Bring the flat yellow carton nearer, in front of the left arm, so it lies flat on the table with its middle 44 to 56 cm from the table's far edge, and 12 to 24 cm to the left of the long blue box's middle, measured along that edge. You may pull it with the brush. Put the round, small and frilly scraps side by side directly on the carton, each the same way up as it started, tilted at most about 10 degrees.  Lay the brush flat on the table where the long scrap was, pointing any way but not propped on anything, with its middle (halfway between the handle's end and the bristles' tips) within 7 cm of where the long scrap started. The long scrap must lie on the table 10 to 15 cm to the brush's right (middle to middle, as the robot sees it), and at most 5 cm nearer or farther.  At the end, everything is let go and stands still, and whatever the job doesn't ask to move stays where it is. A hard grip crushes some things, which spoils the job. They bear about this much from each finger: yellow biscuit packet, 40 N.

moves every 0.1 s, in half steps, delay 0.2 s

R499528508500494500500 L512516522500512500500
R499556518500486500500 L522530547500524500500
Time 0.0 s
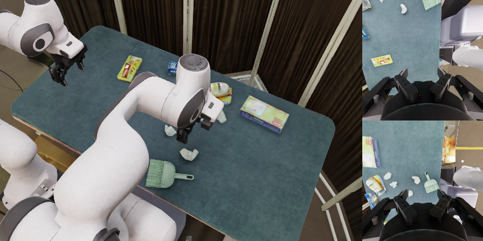C557 R511716380501600501452501412085e453634276 L402718440501600500450500413085e344633338

R497564521500484500500 L525536553500526500500
R496586525496480503500 L529550564496528503500
R494596527496478503500 L532556572495532505500
R497602531496476503500 L535558579495534507500
R497608531496474503500 L536558585495536507500
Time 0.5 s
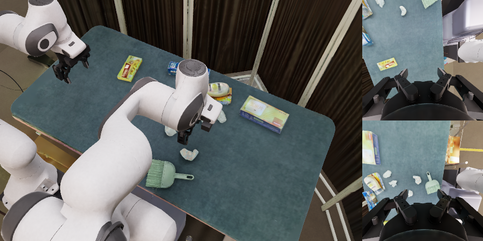C557 R511723383502600502457503410085e455632279 L406721446504600502440504420085e346631343

R497610529496474503500 L537558587497536507500
R497608529496474503500 L535558588497538507500
R498608527496474503500 L534558586497538507500
R498608527496474503500 L534558586497538507500
R500608524496474503500 L534558586499536506500
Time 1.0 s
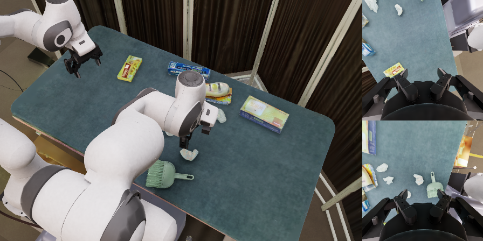C557 R511741388501600502470502405085e462628291 L412729459504600501424503435085e354626360

R500610522496474503500 L534558586499536506500
R499612520496472503500 L534560586499538506500
R499612520496474503500 L536560583499538506500
R499612516496478501500 L539562587499538504500
R500610512496484501500 L541564589499538504500
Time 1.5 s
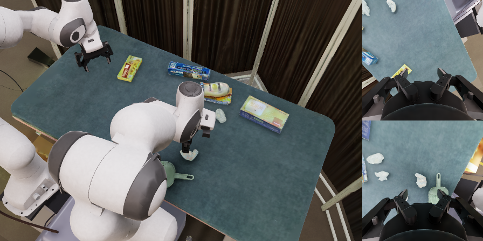C557 R510758393501600502484502401085e471626307 L418738472502600501411502454085e364626376

R500600510496488501500 L538562585496536503500
R501572508496492503500 L540564585496536503500
R503542508498494502500 L542566584496536501500
R503520508 L542564580496534501500
R503506508 L542568580498534498500
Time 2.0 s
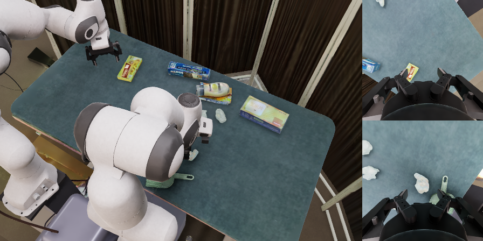C557 R510775394500600500491500400085e478627323 L423746486500600501403500477085e374630391

R503502506 L542570582498536498500
R501504504 L539568579498534498500
R500504502 L539572579496534499500
R498504502 L541576578496534499500
R498504502 L540574572495532497500
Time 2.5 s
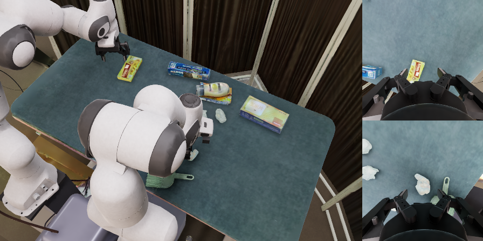C557 R511776395500600500493500400085e479628326 L429756499499600501400499500085e382637404

R498504502 L542582570495534497500
R500504500 L539584566497534496500
R500504500 L536582561497532496500
L530566548497524496500
L524560537498516498500
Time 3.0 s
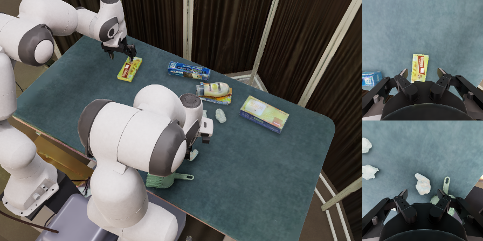C557 R510776395500600500493500400085e479628326 L434767510499600501402499521085e388647416

L519552529498510498500
L516548524498506498500
L513544520
L511540518
L509538517499504496500
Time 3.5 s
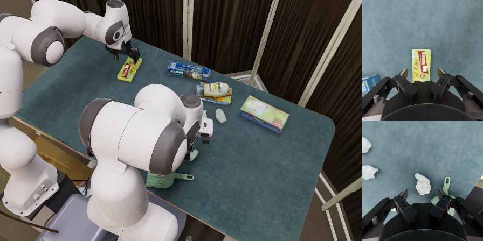C557 R510777395500600500493500400085e479628327 L437775514499600500404499529085e391654422

L509536517
L509536515
L510536514498504498500
L510532513
L510526511
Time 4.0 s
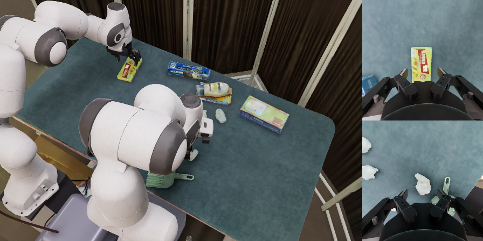C557 R510777395500600500493500400085e479628327 L437779516499600501405499531085e392657424

L508522509
L508518509
L505516507
L505516507
L505514505
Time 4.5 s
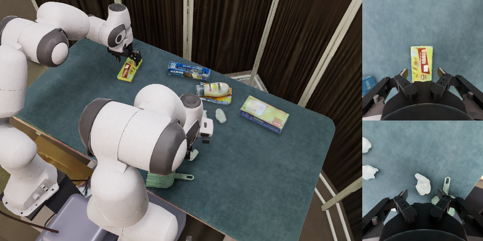C557 R510777395500600500493500400085e479628327 L438781517499600500405499531085e392658425

L503512504
L502506502
hold
hold
L500494498
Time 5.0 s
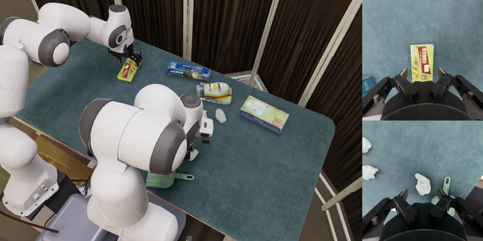C557 R510777395500600500493500400085e479628327 L438784518500600500405500532085e392660427

L498496498
L497496496
L497498496
L497498496
L497498496
L497496496
L498496498
R500518498 L498514498
R498536498 L498530500
R498538498 L498532500
R497548496498498498500 L500538500
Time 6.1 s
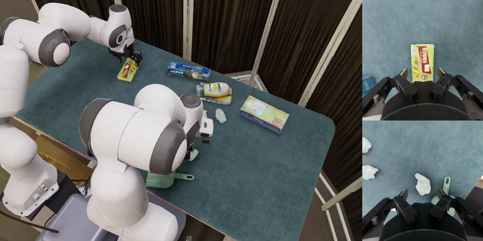C557 R510777395500600501493500400085e479628327 L439784518500600499405500532085e393660427

R498552498 L501540504
R498550500 L503538508
R498546502 L504534510
R499534504 L504526510
R499530506 L506520511
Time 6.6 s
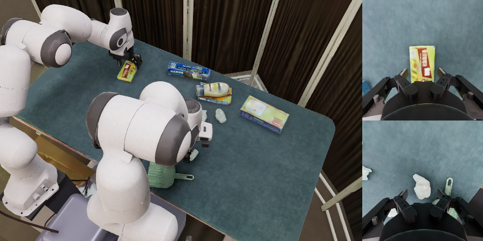C557 R510783394500600500492500400085e481630333 L438788516499600498405500532085e393662428

R499526508 L506514511
R500526510 L506512511
R500528510 L506510511
R500530510 L506510511
R498526511 L506510509
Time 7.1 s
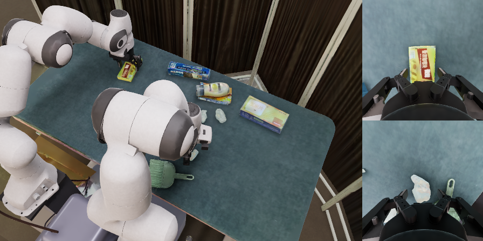C557 R510787394500600500492500400085e483632336 L438790516499600498405500532085e393663429

R498522511 L503510508
R498516512 L503506506
R498512512 L501502504
R498510512
R498510511
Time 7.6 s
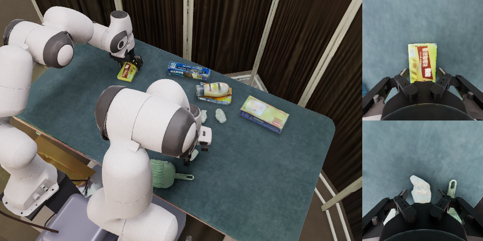C557 R510789393500600500492500400085e484633339 L438791518500600500405500532085e394664429

R497510509
R497508507
R498506502
hold
hold
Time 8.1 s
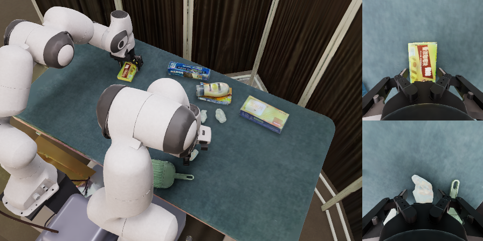C557 R510790395500600500493500400085e484634341 L439791518500600500405500532085e394665429

R502496500
R502496500
R502496500
R502496498
R502496498
R502496498
R502496498
R502496498500500500460 L499498496500500500482
R502496498500500500460 L499498496500500500482
R502496498500500500460 L499498496500500500483
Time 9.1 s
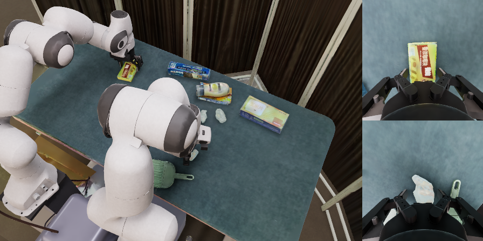C557 R510791395500600500493500400084e485634341 L439791518500600500405500532084e394665429

R500496498500500500460
R500496498500498500460 L499502496
R500496498500498500460
R500498498500498500464
R497498496500500500464
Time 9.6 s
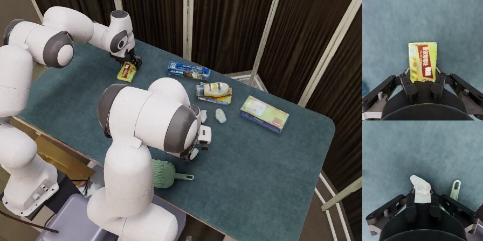C557 R510791395500600500493500400036e485634341 L439791518500600500405500532067e394664429

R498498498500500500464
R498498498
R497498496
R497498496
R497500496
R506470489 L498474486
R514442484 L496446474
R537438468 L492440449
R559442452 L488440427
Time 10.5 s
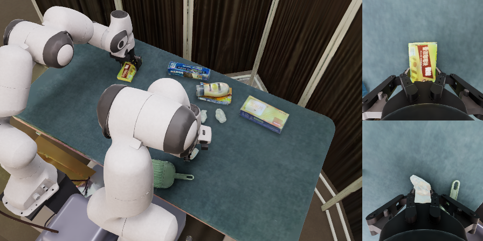C557 R510790395500600500494500400036e484633339 L439790517500600500405500532067e393663429

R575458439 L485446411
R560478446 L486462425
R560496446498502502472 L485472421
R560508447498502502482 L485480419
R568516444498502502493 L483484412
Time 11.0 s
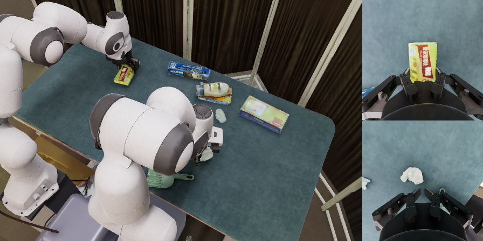C557 R521781387501600501493501400013e483629329 L437784505500600499406501533067e391653422

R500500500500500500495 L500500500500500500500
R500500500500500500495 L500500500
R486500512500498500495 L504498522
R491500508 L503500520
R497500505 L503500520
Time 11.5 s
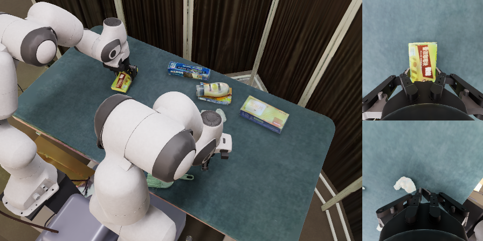C557 R527781382500600500495500400005e484629327 L435783495500600498406501533067e389648417

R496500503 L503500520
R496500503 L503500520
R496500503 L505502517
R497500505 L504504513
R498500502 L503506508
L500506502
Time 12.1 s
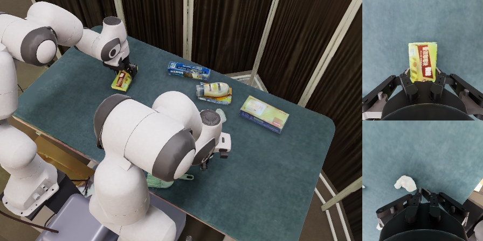C557 R526781382500600500495500400005e484629327 L436783497501600499405501533067e389648417

hold
hold
L498496498
L498496498
L498496498
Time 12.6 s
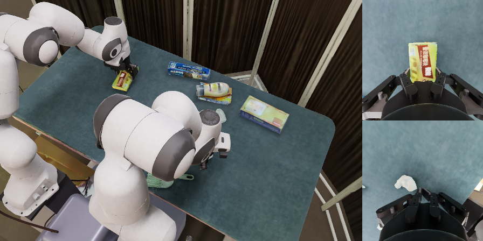C557 R526781382501600500494500400005e484629327 L436784498500600499405501532067e390649418

L498496498
L500496498
L500496498
L500496498
R500480502 L497490470
R500460502 L493484442
R501456504500494500495 L488482413
R503458506500484500495 L484480389
R503466504500480500495 L481480386
R505476503500470500495 L478482382504496497500
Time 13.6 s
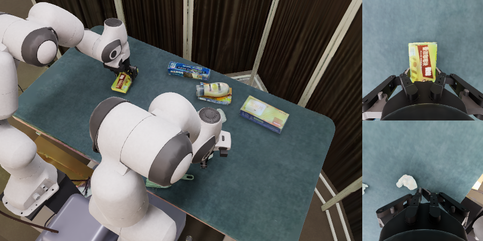C557 R526778383500600500494500400005e482628324 L436784493499600497406500534067e389648416

R507484503500464500495 L478484380506494497500
R509486503498460500495 L478486382506494497500
R509488505498460500540 L478488380506494499500
R509488507498458500540 L478490380504494499500
R510486511498458500540 L479490384504496499500
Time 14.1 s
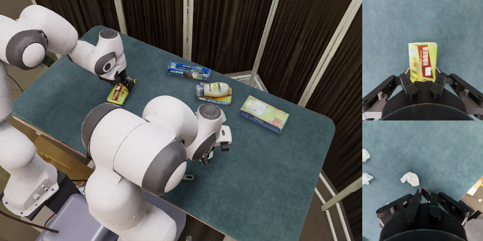C557 R526773384500600501510501401005e480627320 L433783475499600498406500534067e387640407

R510488513498458500540 L479496384506496497500
R512488514498456500540 L479500386506496497500
R512490514500458498540 L478504392506496497500
R513492516500454498533 L481524412506496497500
R513494518498450500522 L483542434506496497500
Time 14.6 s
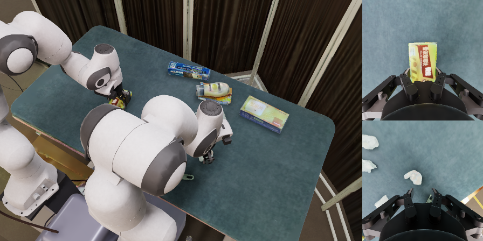C557 R526771385500600501532501405057e480627319 L431784456499600498406500534067e385635399

R512496514498460500510 L489538457504494497500
R515500516498456500500 L492528475504494497500
R515502520498452500500 L498518486
R514508522498446500500 L501512492
R514512526496444501500 L501510494
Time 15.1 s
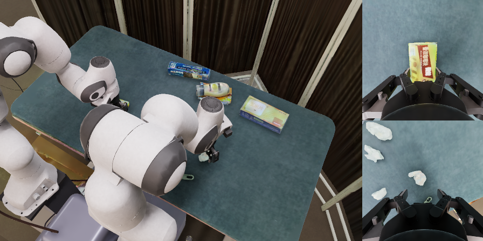C557 R527770388501600501555501416085e480627319 L428789447500600499406500534067e385635397

R516518526496442501500 L501510492
R516524526496442501500 L501510492
R518532525496442503500 L499508492
R516536524496442503500 L501504494
R516540524496442503500
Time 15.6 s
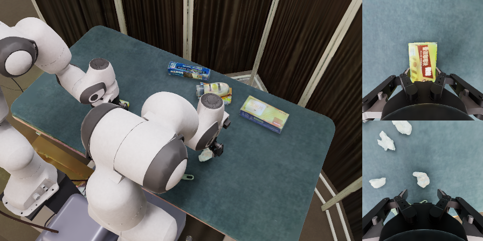C557 R528769391501600502579500439085e480627321 L428790447500600500405500532067e385635398

R514540522498446502500
R510536521498460502500
R510536521500474502500
R508536521500482502500
R508536521502486502500
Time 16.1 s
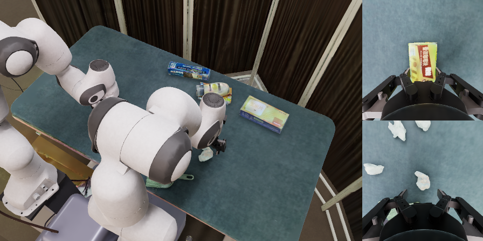C557 R529772392501600499594499465085e482628325 L428790446501600500405500532067e386635398

R505538519502488502500
R505534519502490502500
R505528517502494502500
R505524519503494504500
R505520519503496504500
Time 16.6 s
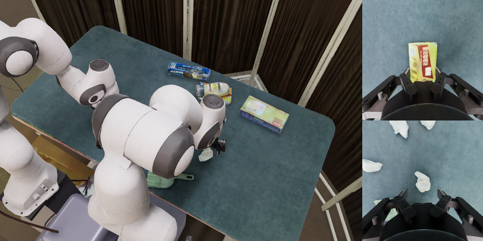C557 R530775392501600499596499471085e484629328 L428790446501600500405500532067e386635398

R505518519503496504500
R503518518
R504518513
R506516509
R505510503
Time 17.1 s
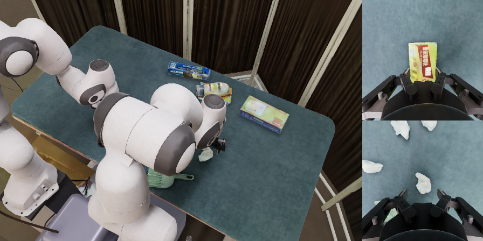C557 R530776394500600500596500472085e484630330 L428790446501600500405500532067e386635398

R506504499
R504496497
R500492498
R498492498
R496492499
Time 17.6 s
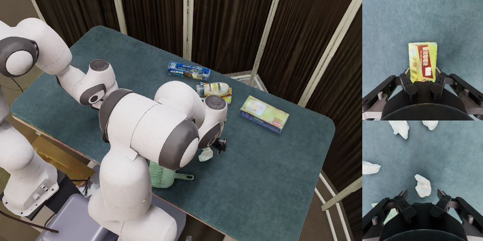C557 R531779395499600499596500473085e486631333 L429790446501600500405501532067e386635398

R496492499
R495492497
R497492496
R497494496
R495494497
R495498495
R495500493
R495500493
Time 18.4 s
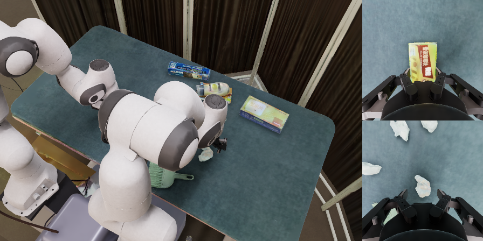C557 R531778396500600500596500473085e486631332 L429790446501600500405501532067e386635398

R497500494
hold
hold
hold
hold
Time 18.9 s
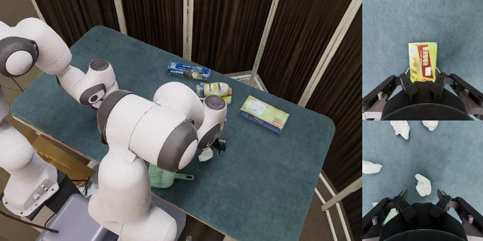C557 R530778395499600500596501473085e485631332 L429790446501600500405500532067e385635398

R502518498500498498500 L500500500500500500518
R503536495 L500500500500500500518
R506554497 L500498500500500500517
R506572501 L500496500
R509578505 L494468501
R509580507 L488440504
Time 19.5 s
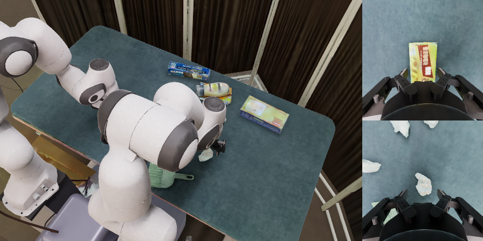C557 R530780394500600500596500473085e486631333 L429790446501600500405500532085e385635397

R510564509 L488442504
R512546512 L475430510500496500500
R512528514 L461430510500494500500
R513518518 L449430510498492498500
R513516518 L439430512500492498500
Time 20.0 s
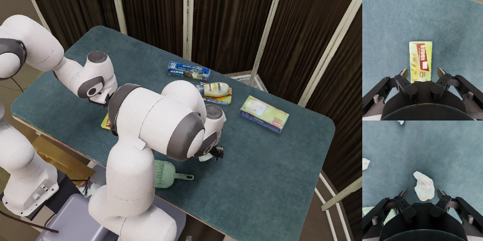C557 R529788392500600499596500472085e489634339 L427781449499600500405499530085e379631392

R513516516 L431430513499490496500
R510516513 L429432514499490496500
R508516509 L448454505499492496500
R505512503 L450456506497492494500
R500506502 L448458506497492494500
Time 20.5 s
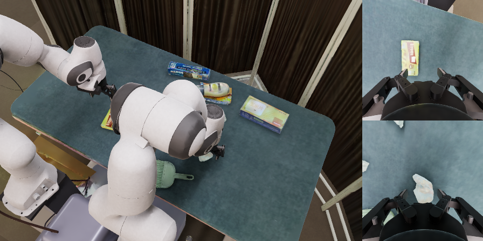C557 R530789394500600500596500473085e490635341 L416767454498600501403498525085e370627382

L441454514497492494500
R498496500 L455464509499492494500
R498494500 L453460512499492494500
R500494498 L449458512499492494500
R500494498 L442452518497492496500
